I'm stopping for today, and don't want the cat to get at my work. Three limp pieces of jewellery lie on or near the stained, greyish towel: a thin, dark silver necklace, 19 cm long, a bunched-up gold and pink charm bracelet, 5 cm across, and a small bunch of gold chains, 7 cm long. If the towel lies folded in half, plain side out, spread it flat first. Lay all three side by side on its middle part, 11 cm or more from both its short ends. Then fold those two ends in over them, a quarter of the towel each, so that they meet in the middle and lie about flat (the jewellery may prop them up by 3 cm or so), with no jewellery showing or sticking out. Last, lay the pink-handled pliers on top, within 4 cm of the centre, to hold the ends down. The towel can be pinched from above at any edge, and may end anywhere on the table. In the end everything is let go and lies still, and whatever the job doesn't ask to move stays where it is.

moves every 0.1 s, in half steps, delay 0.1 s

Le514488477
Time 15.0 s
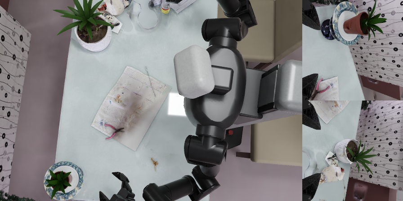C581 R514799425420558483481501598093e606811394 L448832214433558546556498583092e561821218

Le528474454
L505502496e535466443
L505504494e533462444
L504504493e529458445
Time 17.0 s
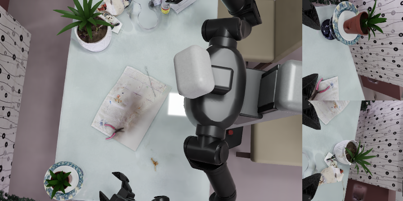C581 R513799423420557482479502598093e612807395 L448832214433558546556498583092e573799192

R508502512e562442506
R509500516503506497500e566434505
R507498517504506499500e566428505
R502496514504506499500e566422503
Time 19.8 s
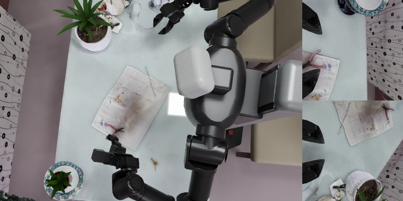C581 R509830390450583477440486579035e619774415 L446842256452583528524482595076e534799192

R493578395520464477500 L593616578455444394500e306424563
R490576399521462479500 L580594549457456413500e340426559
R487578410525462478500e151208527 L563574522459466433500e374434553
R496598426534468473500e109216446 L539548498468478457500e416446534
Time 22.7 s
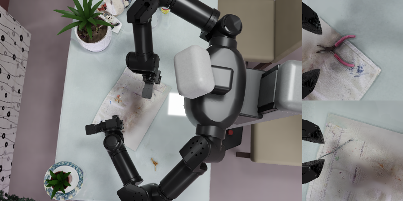C581 R503873337500600500402500521035e503743387 L459877275500600500487499599076e499786206

L504508501
L502502501
L502502501
L502502501
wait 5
L499514498500502500464
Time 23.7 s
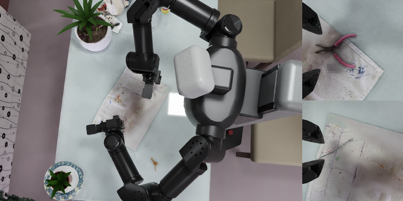C581 R503873337500600500402500521035e503743387 L459879275500600500487500599076e499787206

L497528497500504500464
L498536494500504500471
L499534496500504500488
L501524498
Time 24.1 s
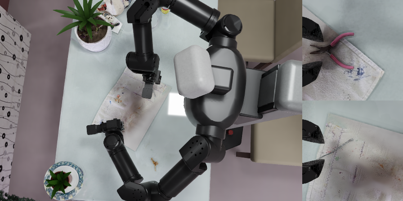C581 R503873337500600500402500521035e503743387 L458884274499600500489499599042e499788208

L502516499
L503512497
L503510497
L505510496
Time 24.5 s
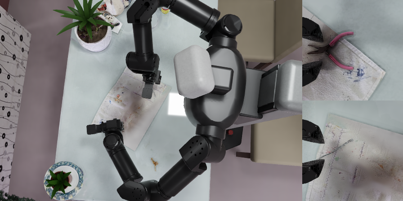C581 R503873337500600500402500521035e503743387 L458886274499600501490499600042e499789208

L505510496
L505510496
L505510496
L505510496
L505510496
L505510496
L505510496
L505510496
L505510496
L505510496
R494516508 L505506496
R490530516500502500500 L505500494
R491540519 L505496496
R493542517500504500500e506546521 L503492497
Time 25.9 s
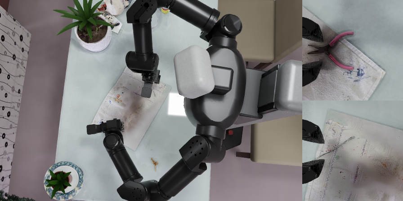C581 R502877339500600500402500521035e503746388 L458885274499600501490499600042e499789208

R497540509e506548519 L501494498500500500460
R499536498 L499496496500500500460
R499522496 L498496499500498500468
R499514498 L499498498500498500486
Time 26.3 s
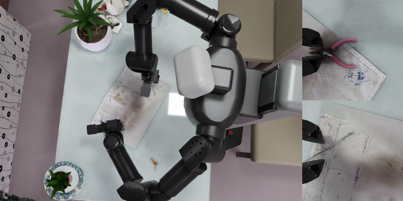C581 R501885341500600500403500523035e504753390 L459885274500600500490500600014e499788208

R499506498 L499500498500500500488
Re504510507 L499500498500500500488
Re504510507 L499500498500500500488
hold
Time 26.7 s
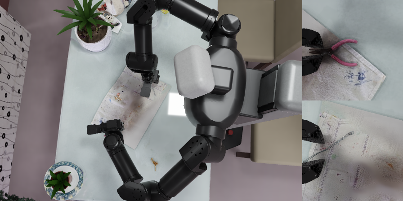C581 R501886341500600500403500522035e504755390 L459885274500600500490500600013e499788208

L500486500
L500472500
L496450501
L492436502
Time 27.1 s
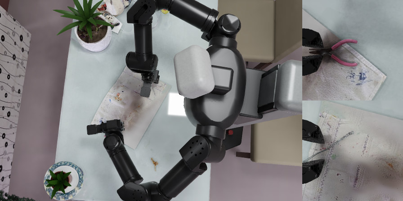C581 R501886341500600500403500523035e504755390 L460881274501600500490500600013e499787207

L490444503
Re505512511 L493456504e493472490
Re505512511 L496476501e494478494
L496490499
